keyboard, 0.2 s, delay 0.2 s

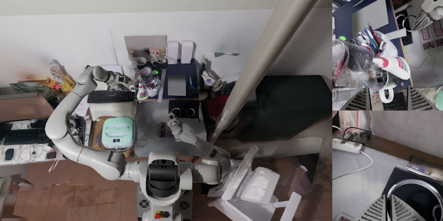R 46 1437 770, -12 61 78, 93 -22 30, 6. L -253 1030 784, 35 85 40, -15 47 -87, 58. Camera 1597, 0 87 49, 100 0 0

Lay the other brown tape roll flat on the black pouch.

R> d7 f18 w19 k1 e2 j2 x5 L> z2
